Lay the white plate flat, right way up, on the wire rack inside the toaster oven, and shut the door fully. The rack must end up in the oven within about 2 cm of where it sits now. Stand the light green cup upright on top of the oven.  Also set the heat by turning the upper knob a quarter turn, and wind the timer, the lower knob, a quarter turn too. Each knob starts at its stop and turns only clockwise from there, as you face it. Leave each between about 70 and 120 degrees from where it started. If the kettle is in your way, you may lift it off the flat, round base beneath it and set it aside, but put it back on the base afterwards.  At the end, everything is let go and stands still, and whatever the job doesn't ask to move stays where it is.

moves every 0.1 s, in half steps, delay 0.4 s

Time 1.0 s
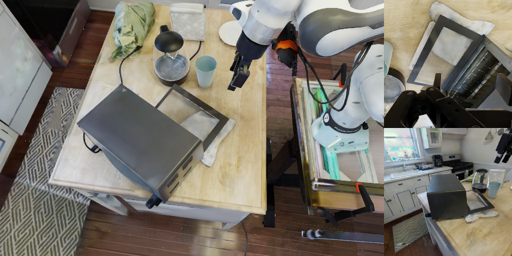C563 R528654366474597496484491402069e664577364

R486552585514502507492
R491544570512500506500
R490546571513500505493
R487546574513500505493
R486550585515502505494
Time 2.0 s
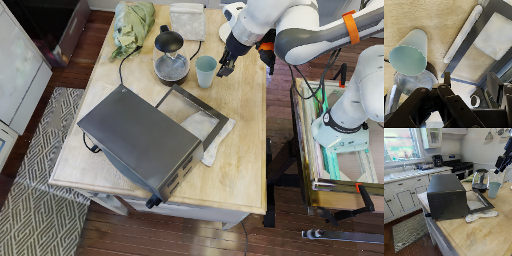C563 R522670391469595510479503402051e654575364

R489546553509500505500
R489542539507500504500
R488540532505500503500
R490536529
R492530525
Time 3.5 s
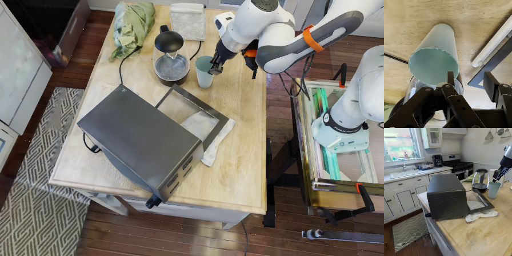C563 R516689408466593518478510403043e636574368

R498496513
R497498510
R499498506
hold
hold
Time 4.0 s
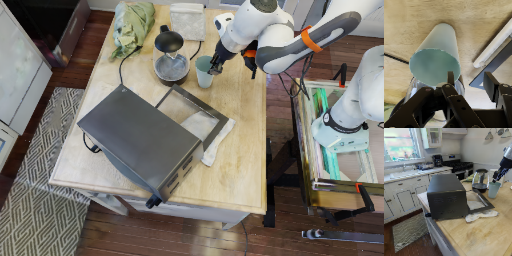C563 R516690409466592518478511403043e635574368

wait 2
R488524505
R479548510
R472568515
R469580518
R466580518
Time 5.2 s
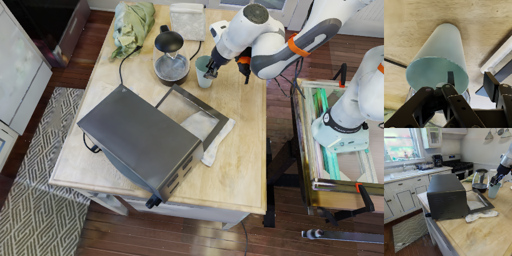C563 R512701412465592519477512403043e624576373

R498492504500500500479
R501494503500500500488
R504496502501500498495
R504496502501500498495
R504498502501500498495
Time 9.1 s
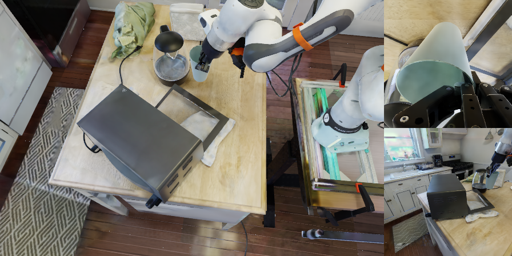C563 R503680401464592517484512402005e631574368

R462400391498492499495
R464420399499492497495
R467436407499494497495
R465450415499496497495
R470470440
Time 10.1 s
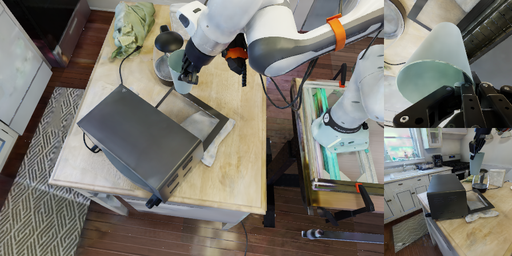C563 R491647362461591511501513401005e635574363

R465490433501500498495
R460490424501500498495
R465492442
R464492439503500499495
R461494435504500497495
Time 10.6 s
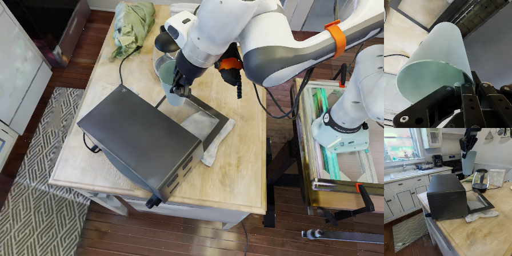C563 R486644349461592508506511401005e629575362

R458494424505498498495
R463494441
R461506440503500499495
R464516443
R465520446503502499495
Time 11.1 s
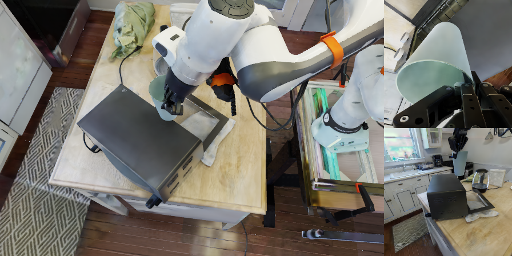C563 R481644335461592505511510401005e622576361

R473516461
R480522478
R485526495504506500495
R490530502504506502495
R490528502504506502495
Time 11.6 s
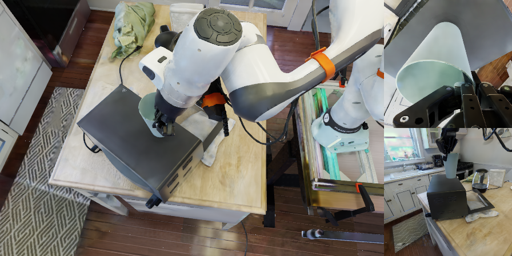C563 R476646323461592504515510402005e614578360

R491522500503506504495
R493520501502506505495
R493518501504504506495
R496520500504504506495
R496522500504504506495
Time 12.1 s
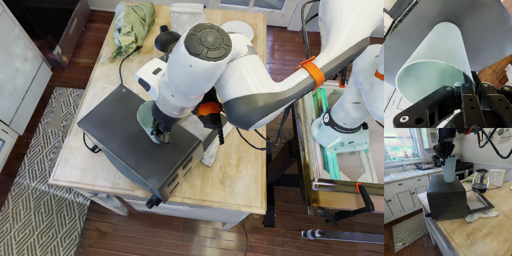C563 R474651321463593504515510402005e611580359

R496520500502504505495
R496514500502506505495
R495508502502506505495
R495504502502506505495
R495504502502504505495
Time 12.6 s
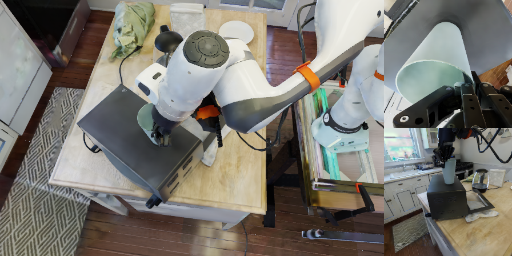C563 R474654321463593504515511402005e610580359

R495504502504504506495
R497504501502504505495
hold
hold
R501500503
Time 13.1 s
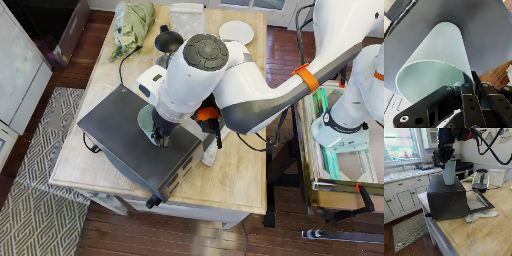C563 R474655321463593505514510402005e609580359

R503500504
R503500504
R503500504
R503500504
R504500502
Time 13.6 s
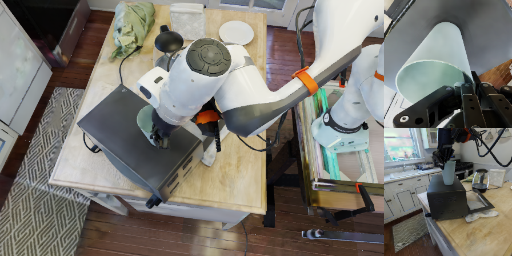C563 R473656321461592506512511401005e609580359

R504500502
R504500502
R504500502
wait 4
R500500500500500500529
R500500500500500500529
R500500500500500500527
R498498499500500500518
R498496499500500500509
R498494499
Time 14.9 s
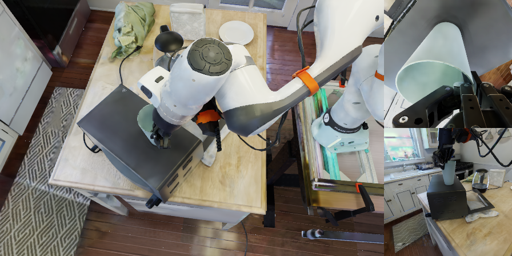C563 R474656321461592506512512401012e610580359

R498496499
R498496499
hold
hold
hold
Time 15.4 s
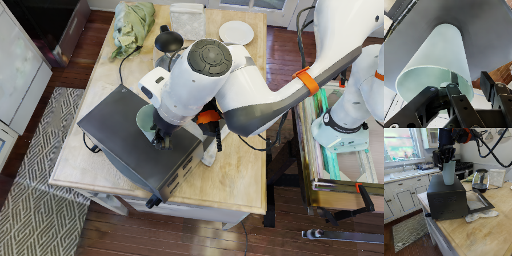C563 R474656321461592506512512401034e610580359

hold
R503460499
R510420498
R519388507500502500500
R529372513498502499500
R535406538492506498500
R535446563488510501500
R532482586486512502500
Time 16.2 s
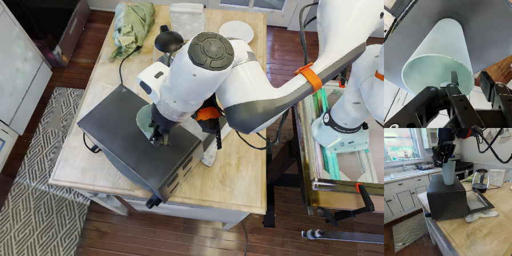C563 R473650322460591507511512401034e611579359

R526506572489510499500
R526512572487510503500
R525512569486510506500
R527510579485512508500
R525508565487510507500
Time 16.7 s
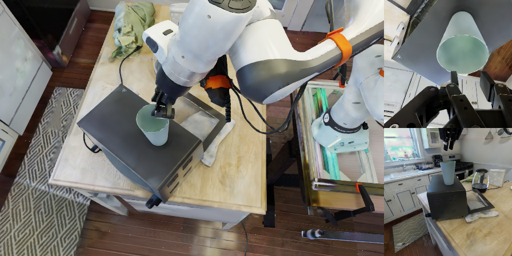C563 R477633332458591506504508400034e620577361

R528506568487510507500
R529506571487512509500
R529504580487512509500
R525506565489510508500
R524504566487510507495
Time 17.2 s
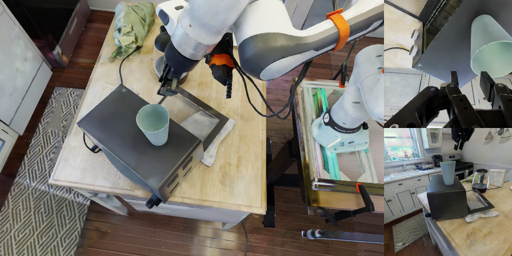C563 R480634346457590504494502400034e627575362

R525504569487512509495
R524504580486512511500
R521504565488510510500
R522504567488510510500
R523504570487512509500
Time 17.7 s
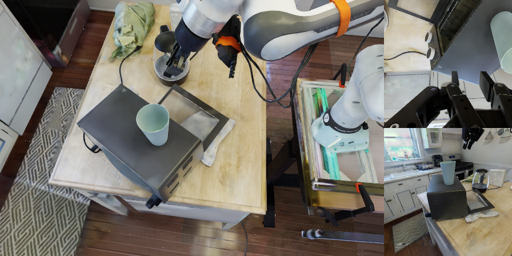C563 R484634360454589503484495401031e633574364

R524504580486514511500
R521504565489510508500
R520504566488510510500
R519502568488512510500
R520502580486514511500
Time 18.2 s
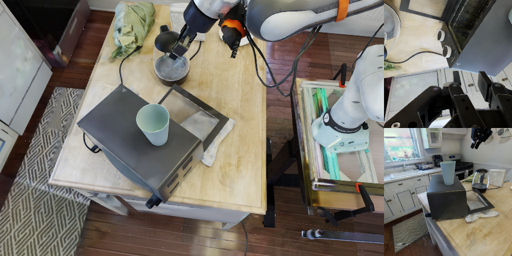C563 R487633375450587501475487404029e638574365

R518502565489510508500
R520504566488512510500
R521506569488514510500
R525510578487516512500
R522510563490512511500
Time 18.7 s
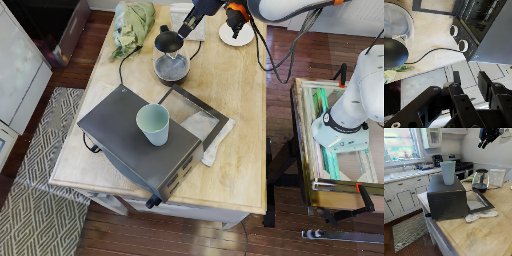C563 R490633390447585500466479408029e641574366

R527512566490512511500
R530516565487514512500
R536518575487516512500
R530516560490512511500
R534520560490512511500
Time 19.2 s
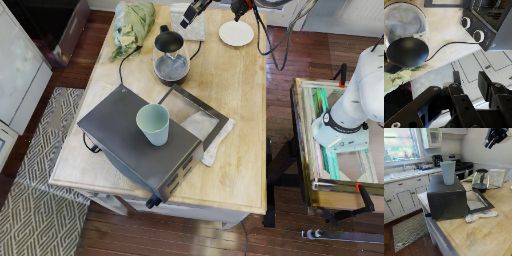C563 R494634404443582500458471414029e644574368

R537524559488514510500
R544530567487518512500
R537526555490514511500
R541530552490514511495
R546534550490516511495
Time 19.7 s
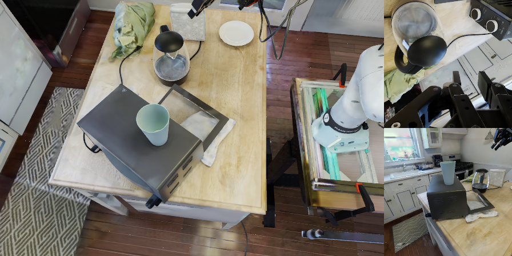C563 R499636416440580499452463420029e646574369

R552540556487518512500
R544532545491514509500
R550536543491514509500
R552538542490514511500
R559546548489516512500
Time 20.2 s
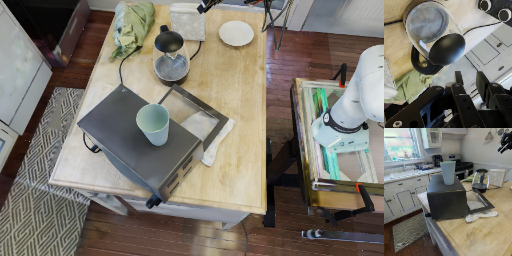C563 R507642429436577500445454430024e649574370

R548538538493514510500
R550540534493514510500
R551542533493514510500
R558550536490516511500
R546540528493514510500
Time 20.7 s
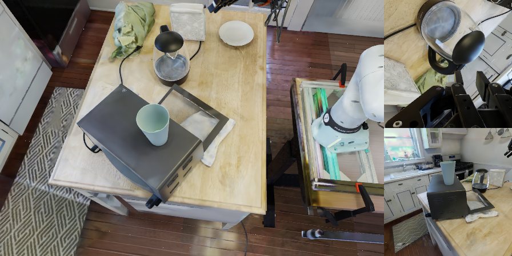C563 R517650439433574501440446440024e652575371

R548540529493514510500
R549540532493514510500
R557546538492516512500
R547538531493514510500
R549540532493514510500
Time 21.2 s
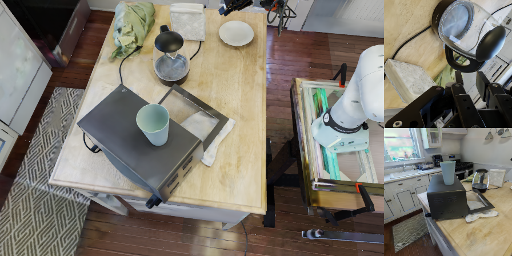C563 R526659446430572503437440451024e654576373

R550540534493516510500
R556546540493518510500
R546538533494514508500
R547540535494514508500
R550542539494516508500
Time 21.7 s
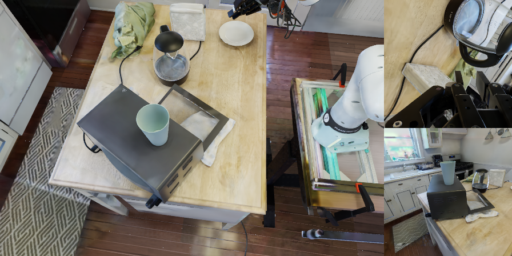C563 R536668453427569505435434461024e657576376

R556548544493518510500
R545540539495514506500
R547544540495514506500
R548546542493516505500
R554554548490516506500
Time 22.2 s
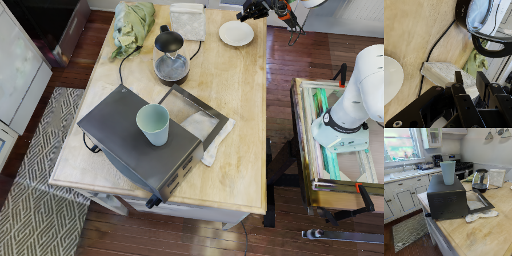C563 R545676460425565507435429473024e658577379

R543544540493512505500
R544544545493512505500
R545544552493514505500
R552548560493516505500
R542538555495514504500
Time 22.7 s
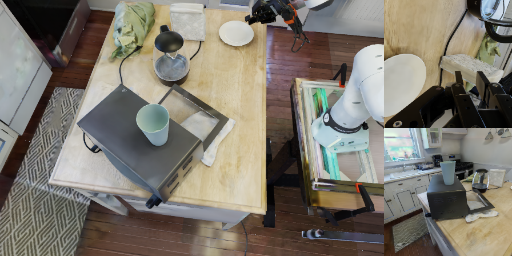C563 R556685466423563511436424484024e658578383

R544538559496514503500
R545542561496516503500
R552544565495516502500
R545536561500512496500
R534530556506508488500
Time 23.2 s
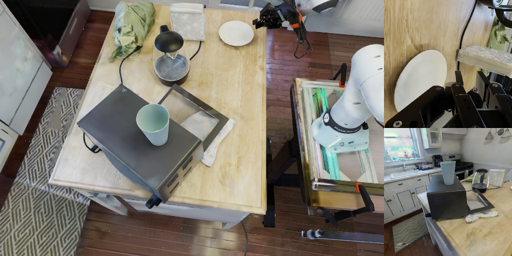C563 R565694472421560513440420497024e651578386

R534544556502508487500
R542554558498512495500
R556560562494514499500
R554554557496514500500
R534556549498510499500
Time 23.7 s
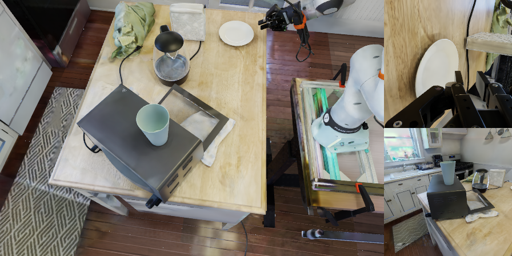C563 R572700478419556517444417507024e627578386

R511554539
R498550530
R497546528
R498540526
R500532527504500500500
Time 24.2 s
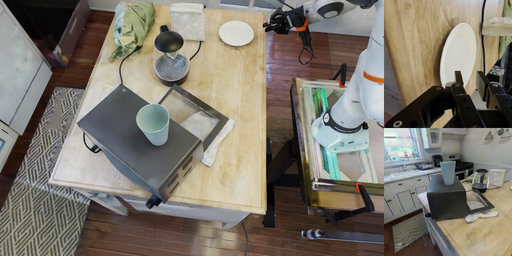C563 R580710484420557521445418515024e609585392

R502526526
R502522526
R501520525
R499520524504502500500
R500516522
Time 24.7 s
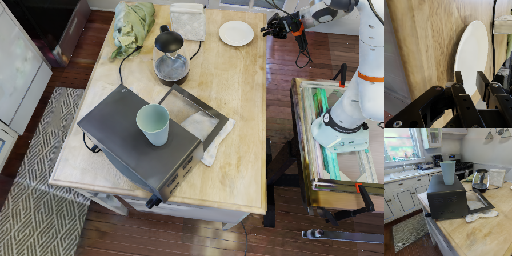C563 R580717485421558520444418516024e602590397

R499510520
R502506519
R502502519
R502502519
R500502518
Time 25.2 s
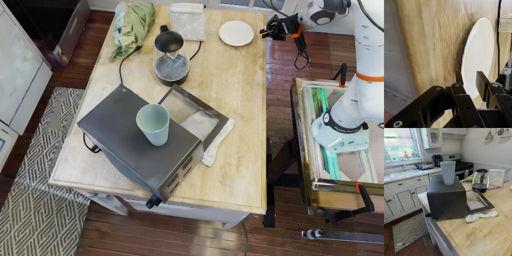C563 R580720486421558521444419517024e599593399

R501502516
R500502509
R500502504
hold
hold
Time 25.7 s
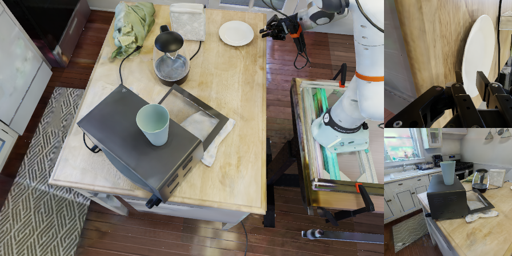C563 R580721487421558522445418516024e599594400

hold
hold
hold
R493510501
R487522503
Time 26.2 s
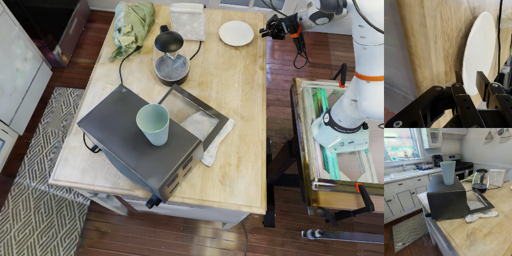C563 R580721488421558522445418515024e598595401

R483530503
R484534505
R484530505
R486524506
R485516508
R485512508
R485510508
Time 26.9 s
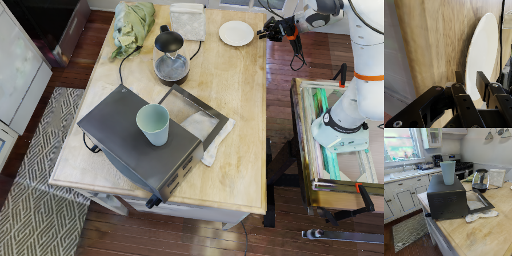C563 R577724489421557522445418515024e597597402

R485510508
R485510508
R485512508
R485510508
R487510507
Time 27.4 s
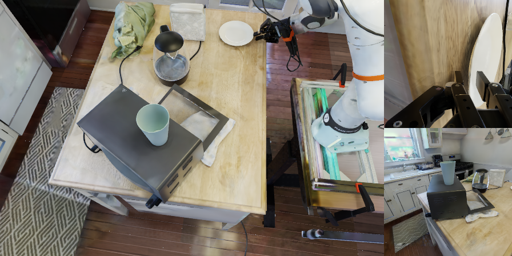C563 R574727489421557522445418515024e594599403

R487508507
R490510506
R490510506
R490510506
R489510508
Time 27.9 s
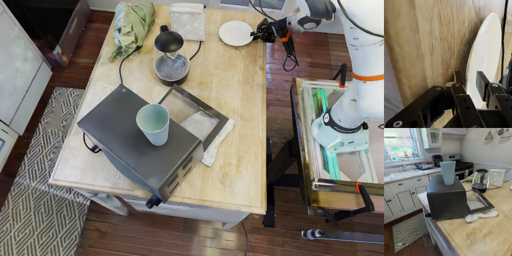C563 R570728490420556522446417514024e593600403

R487510507496502495500
R489510508496504495500
R489510508496504495500
R493510505496504495500
R497510505496504495500
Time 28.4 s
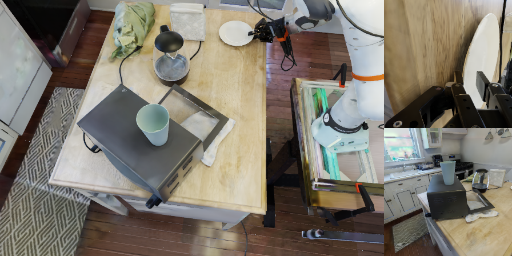C563 R568728491419555522446417513024e592601403

R500510504496504494500
R502510505496506494500
R503510504496506494500
R503510504496506494500
R502510501496504494476
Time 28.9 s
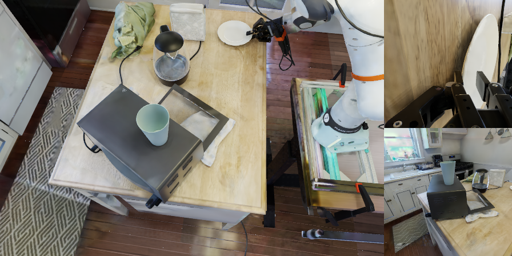C563 R565728492419555521447416512024e592602403

R503510499496502494476
R502508496497502496479
R498500499498500499489
R498498499498500499495
R498498499498500499495
R501498498498500499495
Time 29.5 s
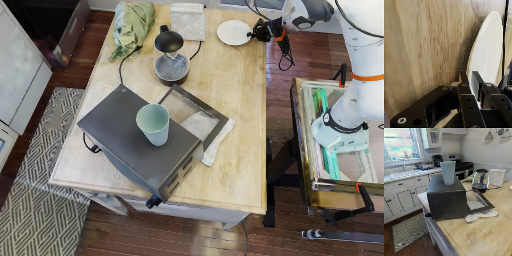C563 R566729492421557522445418515009e592602403

hold
R504500497
R504500497
R504500497
R505474496503498504495
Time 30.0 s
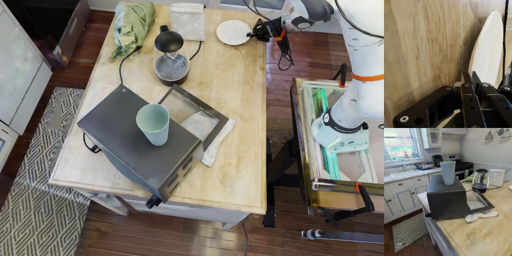C563 R565729492421557522445418516006e591602403

R506446496503498511495
R509422496505500516495
R511402492505500521495
R510392485505500525500
R505382482505500530500
R497402483504500527500
R492426480503498524497
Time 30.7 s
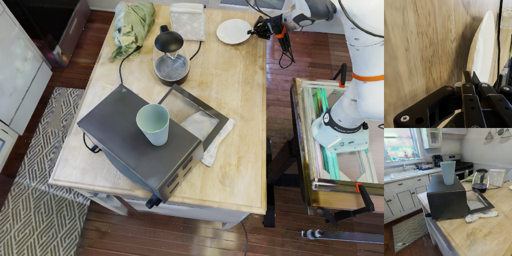C563 R566725494420556523446417514004e593599402

R489448481502498519497
R491464482503496515497
R491470487503496513497
R491470487503496513497
R494472490503498511497
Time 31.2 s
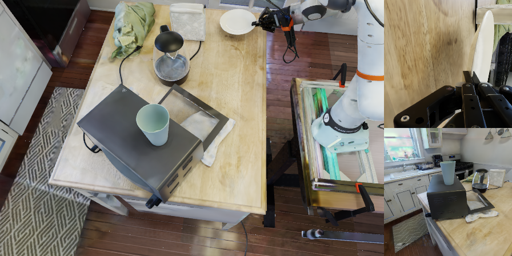C563 R568713494417550525452414513004e601592400

R498478495504498509497
R501486498504500506497
R503494499
hold
R501502503
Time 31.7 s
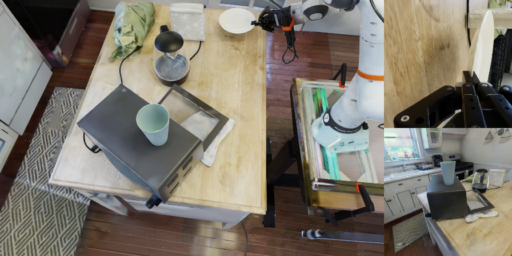C563 R567710492414546524456411513004e603591399

R500504504
R500504504
R500504504
R498504504
R498504504
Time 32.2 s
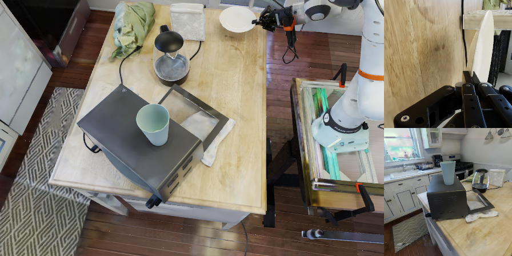C563 R567708491413544524458410512004e605590399

R496504503
R496502503
R498502504
R500502504
R500502504
R500502504
R500502504
R500502504
R501502503
R501504503
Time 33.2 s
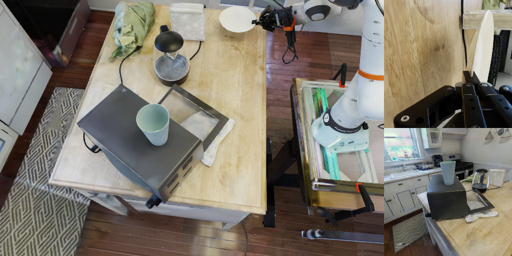C563 R567708491413544524458410512004e605590399

R499504502
hold
hold
hold
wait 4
R490498470500490500497
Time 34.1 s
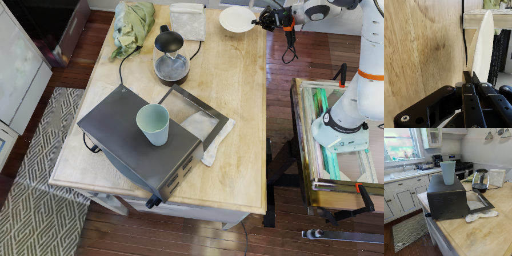C563 R567709492413544524458410512003e604590399

R478496442500482500497
R469492415500472500497
R473488421499476502497
R471482411499476502497
R471478402500474504497
R469476390500470504497
R478476410500476504497
R478474408499476506497
R476476402500474504497
